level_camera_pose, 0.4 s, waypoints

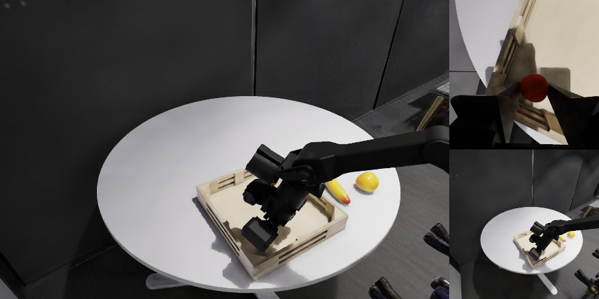R 72 545 438, -31 94 13, 62 10 78, 38. Camera 600, -2 57 82, 100 4 0
R518636359469594513562510578038

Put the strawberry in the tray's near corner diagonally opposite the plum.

R516637358469594512560510580025
